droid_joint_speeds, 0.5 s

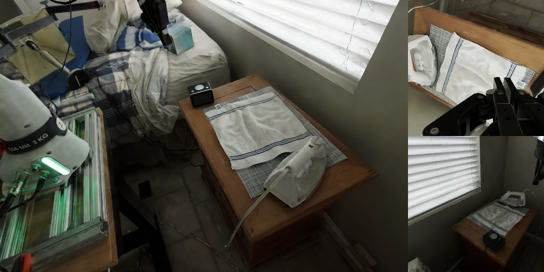R joints -3 -23 23 -155 -17 133 16, 388 59 620, 12 -34 -93, -23 91 -36, 7. Camera 276 -504 832, 18 65 -73, 90 -42 -15

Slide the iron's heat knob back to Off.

[-0.38, 0.75, -0.04, 0.36, -1.14, 0.09, 0.63, 1.00]
